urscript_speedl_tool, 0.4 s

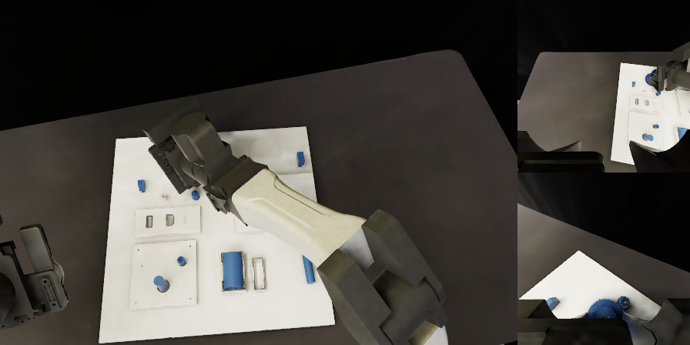R -141 724 383, -54 58 61, 74 -2 67, 53. L -291 544 121, -18 70 69, 97 1 24, 74. Camera 754, 0 89 45, 100 1 0

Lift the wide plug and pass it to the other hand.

speedl(in_tool([0.064, 0.007, -0.051, -0.01, 0.00, 0.00]), a=5) # right
rq_move(72) # right
speedl(in_tool([0.000, 0.000, 0.000, 0.00, 0.00, 0.00]), a=5) # left
rq_move(1) # left
